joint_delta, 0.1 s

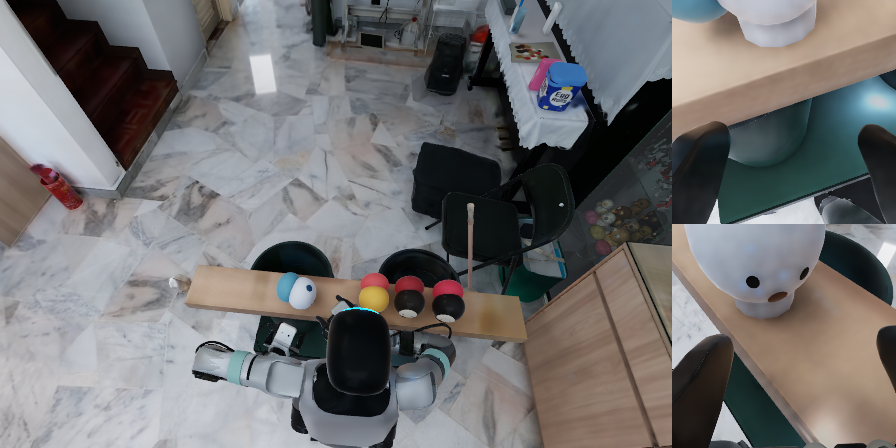R joints -47 -38 77 -25 53 14 -37, 246 63 840, 62 67 -41, 76 -64 9, 75. L joints -24 85 -99 -26 -40 -34 52, 186 174 799, 83 -20 -52, -32 -93 -16, 68. Camera -145 27 1869, 57 3 -82, 7 -100 1

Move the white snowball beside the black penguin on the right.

R517515515523466466520501 L501509495499500502488501
